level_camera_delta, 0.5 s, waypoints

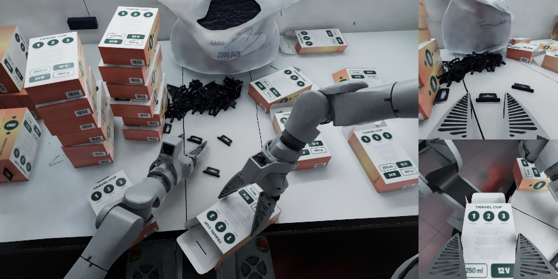R 72 745 331, -44 84 -32, -58 0 81, 117. L -51 787 595, 33 40 85, 93 0 -36, 70. Camera 804, 0 79 61, 100 0 0

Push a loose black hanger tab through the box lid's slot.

R498499502501499500497 L500500500500500500483
